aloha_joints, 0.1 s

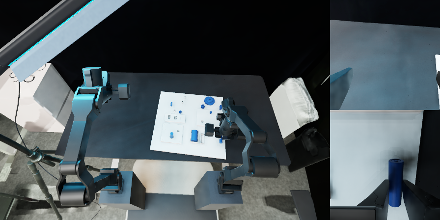R joints -3 84 48 -55 0 5, 223 -262 38, -1 0 -100, -14 -99 0, 11. L joints 0 69 74 -44 0 0, 352 252 284, 78 0 -63, 0 -100 0, 86. Camera -134 4 867, 54 2 -84, 0 -100 -2
[0.001, 1.208, 1.288, -0.763, -0.004, 0.001, 1.00, -0.056, 1.466, 0.841, -0.954, 0.003, 0.086, 0.13]

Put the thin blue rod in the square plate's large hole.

[0.001, 1.208, 1.288, -0.763, -0.004, 0.001, 1.00, 0.150, 1.500, 0.892, -0.973, -0.006, 0.294, 0.00]
